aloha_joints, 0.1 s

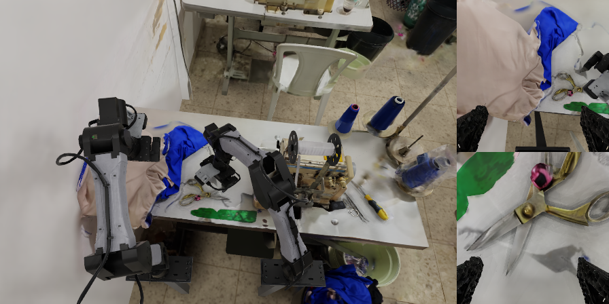R joints 34 129 103 -70 -16 -102, 308 49 42, -24 16 -96, 70 71 -6, 94. L joints 12 77 98 -85 6 10, 271 263 309, 44 -1 -90, 0 -100 1, 94. Camera -138 17 988, 52 -1 -85, 2 -100 3
[0.207, 1.344, 1.715, -1.484, 0.100, 0.174, 1.00, 0.601, 2.250, 1.798, -1.230, -0.271, -1.775, 1.00]

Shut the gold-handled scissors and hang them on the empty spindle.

[0.207, 1.344, 1.715, -1.484, 0.100, 0.174, 1.00, 0.613, 2.106, 1.659, -1.052, -0.349, -1.502, 1.00]
